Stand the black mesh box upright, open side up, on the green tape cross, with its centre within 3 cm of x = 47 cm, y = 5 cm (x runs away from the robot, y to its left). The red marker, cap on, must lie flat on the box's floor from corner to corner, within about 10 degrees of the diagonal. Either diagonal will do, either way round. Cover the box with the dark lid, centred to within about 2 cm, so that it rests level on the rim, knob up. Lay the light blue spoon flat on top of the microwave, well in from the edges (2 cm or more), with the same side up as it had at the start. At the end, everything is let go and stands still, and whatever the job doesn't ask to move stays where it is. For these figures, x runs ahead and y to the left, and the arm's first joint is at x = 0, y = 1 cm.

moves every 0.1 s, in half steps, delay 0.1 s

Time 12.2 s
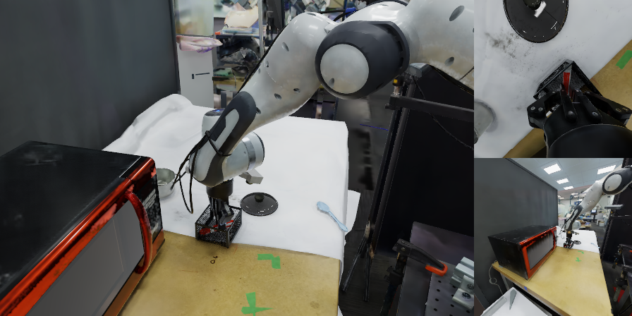C528 R488663452500600500543499410016e551523386

hold
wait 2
R500498500500500500514
R500498500500500500508
R500498500500500500508
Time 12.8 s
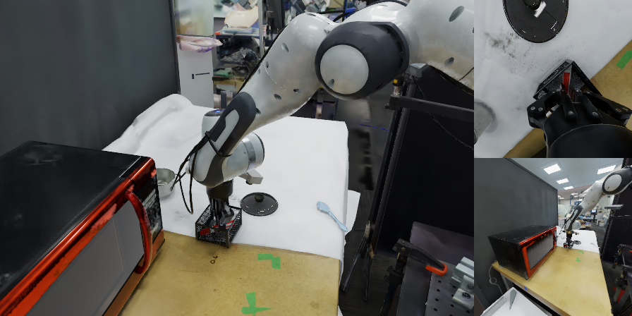C528 R488664452501600500543499410019e551523386

hold
R498478498
R498458498
R500426498500504500500
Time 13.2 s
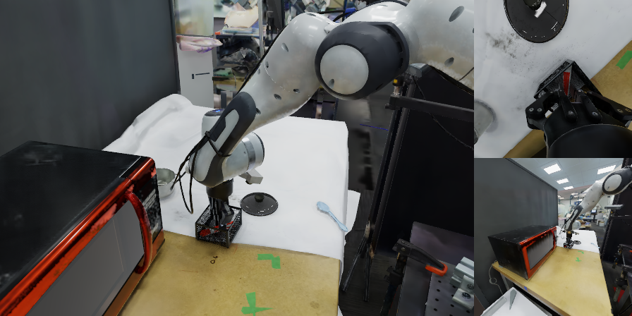C528 R488663452500600500543500410024e551523386

R503398495498508500500
R503394476498536500500
R502400458498560500500
R502426437496580499520
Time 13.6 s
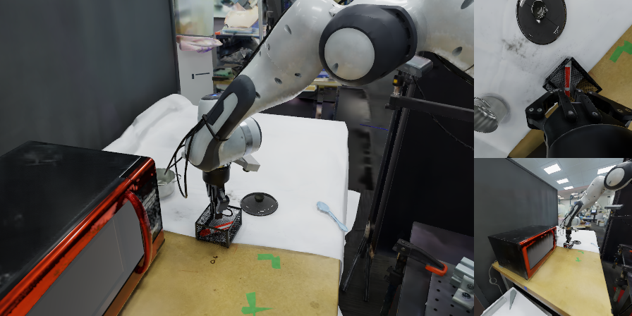C528 R486652454500600501535501406024e551517384

R499450424496590499520
R497472422496588499517
R497482424496584501508
R500488437496566501500
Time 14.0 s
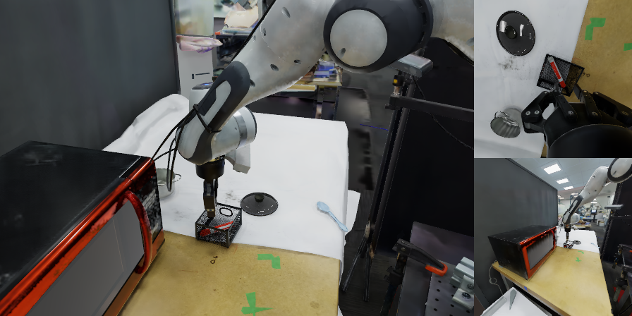C528 R483645445501600501493501400044e549510376

R504488450496552501500
R510488469497532504500
R512488482497520504500
R515488489497510504500
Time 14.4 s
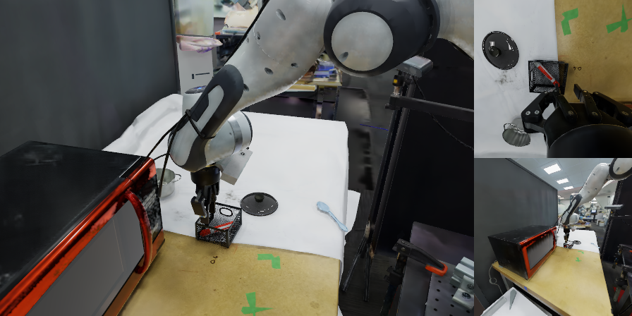C528 R481645439502600501470502405044e547509371

R512490490497506504500
R510490490497506504500
R509490487497504504500
R506490489
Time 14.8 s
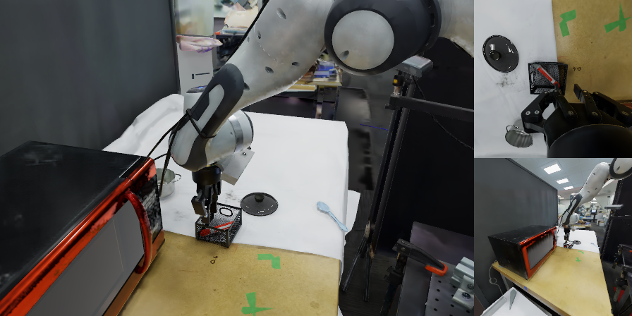C528 R482644439502600500467501406044e547508371

R504492493
R501496496
hold
hold
